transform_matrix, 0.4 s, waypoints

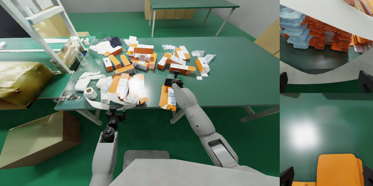R 698 -221 50, 73 -15 -67, -22 -98 -2, 89. L 435 234 35, 91 -3 -41, -2 -100 4, 89. Camera 159 62 664, 57 1 -82, 0 -100 -1
right matrix: 0.646 -0.218 0.732 0.698 -0.160 -0.976 -0.149 -0.221 0.746 -0.021 -0.665 0.050; gripper: 0.089
left matrix: 0.415 -0.016 0.910 0.435 0.027 -0.999 -0.030 0.234 0.910 0.037 -0.414 0.035; gripper: 0.089

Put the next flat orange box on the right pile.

right matrix: 0.600 0.033 0.799 0.663 -0.025 -0.998 0.060 -0.093 0.800 -0.055 -0.598 0.125; gripper: 0.090
left matrix: 0.416 -0.016 0.909 0.434 0.027 -0.999 -0.030 0.233 0.909 0.037 -0.415 0.033
